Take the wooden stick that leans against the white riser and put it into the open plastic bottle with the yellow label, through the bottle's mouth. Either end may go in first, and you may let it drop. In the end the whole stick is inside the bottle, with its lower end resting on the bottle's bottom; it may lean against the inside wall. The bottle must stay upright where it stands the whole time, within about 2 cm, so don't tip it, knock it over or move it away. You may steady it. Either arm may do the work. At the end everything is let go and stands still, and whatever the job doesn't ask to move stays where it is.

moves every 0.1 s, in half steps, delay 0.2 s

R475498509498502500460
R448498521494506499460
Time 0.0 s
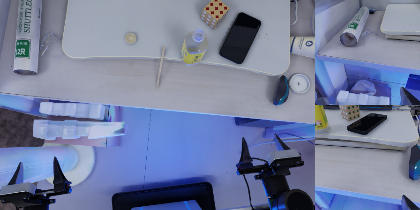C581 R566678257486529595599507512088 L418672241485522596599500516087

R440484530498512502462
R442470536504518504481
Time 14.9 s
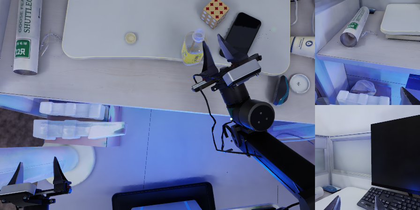C581 R526636310457466584589501546035 L418672241485522596599500516087

R508494485
R507496487
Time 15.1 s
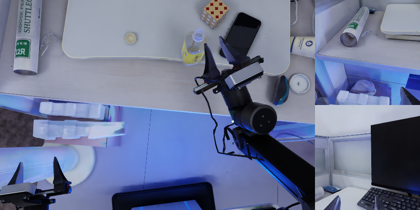C581 R527636308457466583589501546035 L418672241485522596599500516087

R507496487
R507496487
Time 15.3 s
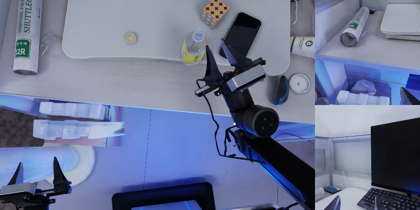C581 R528635307457465583589501546035 L418672241485522596599500516087

R507496489
R505498494
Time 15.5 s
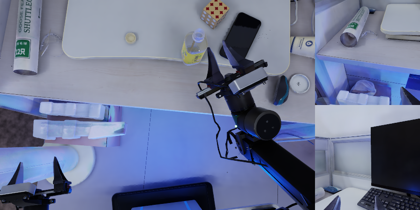C581 R529635305457465583589501546035 L418672241485522596599500516087

hold
hold
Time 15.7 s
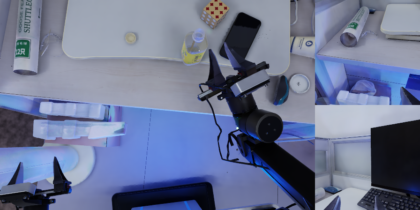C581 R529634305457465583589501546035 L418672241485522596599500516087

hold
hold
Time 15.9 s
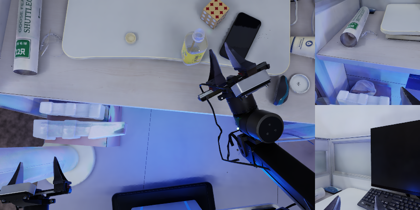C581 R529634304457465583589501546035 L418672241485522596599500516087

hold
hold
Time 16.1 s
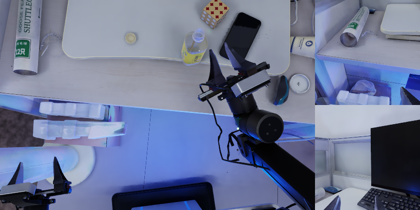C581 R529634304457465583589501546035 L418672241485522596599500516087

hold
hold
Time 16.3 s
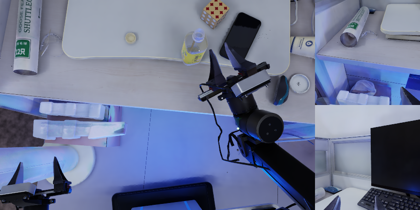C581 R529634304457465583589501546035 L418672241485522596599500516087

hold
hold
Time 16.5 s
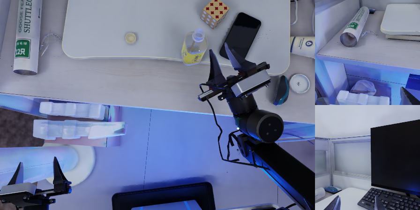C581 R529634304457465583589501546035 L418672241485522596599500516087

hold
hold
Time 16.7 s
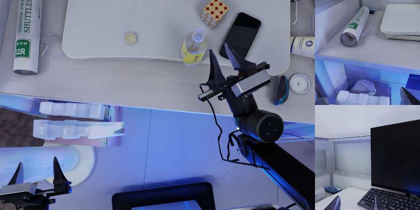C581 R529634304457465583589501546035 L418672241485522596599500516087

hold
hold
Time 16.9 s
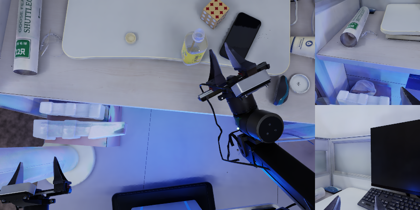C581 R529634304457465583589501546035 L418672241485522596599500516087

done
